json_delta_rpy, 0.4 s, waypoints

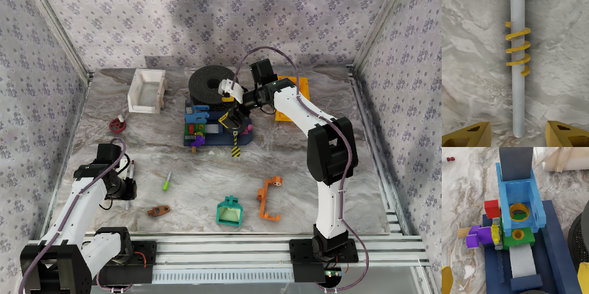R 425 -9 165, 12 80 -59, 99 -14 1, 80. L 175 315 64, 19 6 -98, 3 -100 -6, 32. Camera -161 -6 947, 49 1 -87, -1 -100 -1

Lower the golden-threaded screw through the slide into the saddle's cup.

{"right": {"rotation": {"roll": 0.1, "pitch": 0.1, "yaw": 0.0}}, "left": {"position": {"x": 59.3, "y": 0.7, "z": 20.0}, "rotation": {"roll": -1.7, "pitch": 13.2, "yaw": -0.1}, "grip": 0.34}}
